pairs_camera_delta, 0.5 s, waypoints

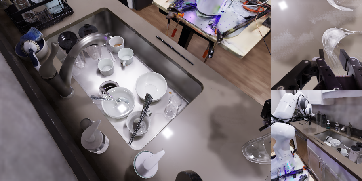R 376 123 413, 5 60 80, 29 76 -59, 34. Camera 536, 0 -46 -89

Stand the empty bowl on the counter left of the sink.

position x=-123 y=-97 z=+81 rotation rx=-0.4 ry=-1.2 rz=-4.8 grip=+1
